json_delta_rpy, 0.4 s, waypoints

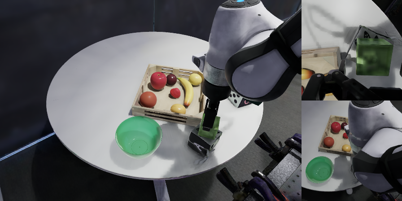R 407 89 136, -4 -2 -100, -54 84 0, 88. Camera 202 473 613, 56 -43 -71, -60 -80 1

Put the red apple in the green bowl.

{"arm": {"position": {"x": 161.2, "y": -32.3, "z": 18.4}, "rotation": {"roll": 0.8, "pitch": -3.6, "yaw": -3.5}}}
